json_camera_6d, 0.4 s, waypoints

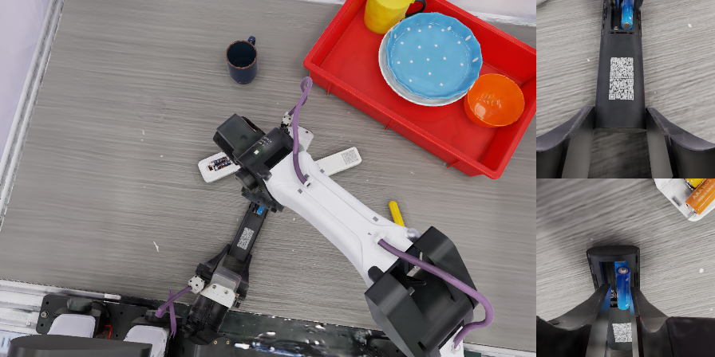R -7 39 730, 6 11 99, 89 45 -10, 15. L -59 148 723, 40 -83 40, 91 40 -9, 40. Camera 756, 0 -22 -98
{"right": {"position": [-0.007, 0.039, 0.730], "rotation": [0.453, -0.889, 0.067, 0.889, 0.445, -0.104], "gripper": 0.015}, "left": {"position": [-0.059, 0.148, 0.723], "rotation": [0.085, -0.400, -0.913, 0.914, 0.397, -0.089], "gripper": 0.040}}

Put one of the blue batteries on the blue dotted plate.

{"right": {"position": [-0.006, 0.046, 0.739], "rotation": [0.455, -0.888, 0.071, 0.888, 0.446, -0.116], "gripper": 0.014}, "left": {"position": [-0.059, 0.148, 0.723], "rotation": [0.081, -0.402, -0.912, 0.910, 0.402, -0.096], "gripper": 0.026}}
